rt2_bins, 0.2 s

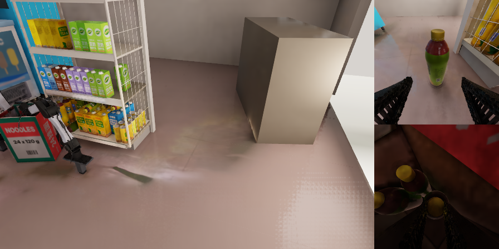R 121 101 124, 28 58 -76, 90 -43 0, 30. L 377 323 69, 90 -23 -38, -25 -97 0, 93. Camera -907 -1571 1074, 80 27 -53, 32 -95 0

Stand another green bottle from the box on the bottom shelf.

0 123 116 147 130 127 130 189 128 128 128 128 128 128 0
